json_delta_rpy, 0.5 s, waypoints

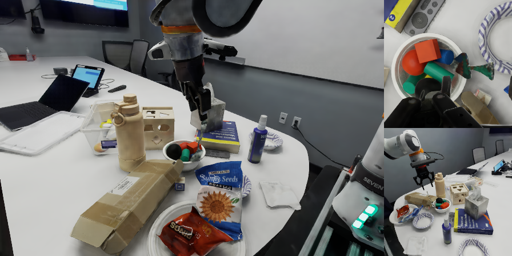R 426 177 241, -1 -33 -94, -95 30 -10, 59. Camera 69 566 444, 63 -64 -43, -69 -72 6

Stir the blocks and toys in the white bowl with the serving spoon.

{"arm": {"position": {"x": -5.9, "y": 14.9, "z": 62.6}, "rotation": {"roll": 0.4, "pitch": 1.1, "yaw": 0.5}, "grip": 1.00}}
